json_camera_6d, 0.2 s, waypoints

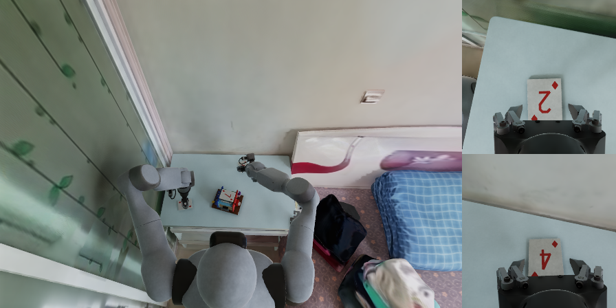R 88 79 1604, -14 -4 99, 97 -21 13, 76. L -272 289 1464, -11 58 81, -19 -81 55, 76. Camera 1396, -2 -56 -83
{"right": {"position": [0.088, 0.079, 1.604], "rotation": [-0.207, -0.976, -0.065, 0.968, -0.214, 0.131], "gripper": 0.076}, "left": {"position": [-0.272, 0.289, 1.464], "rotation": [-0.977, 0.089, -0.196, -0.186, -0.811, 0.555], "gripper": 0.076}}

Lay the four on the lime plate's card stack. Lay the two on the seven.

{"right": {"position": [0.086, 0.082, 1.611], "rotation": [-0.217, -0.974, -0.063, 0.966, -0.223, 0.131], "gripper": 0.076}, "left": {"position": [-0.274, 0.294, 1.469], "rotation": [-0.976, 0.085, -0.200, -0.184, -0.810, 0.557], "gripper": 0.076}}
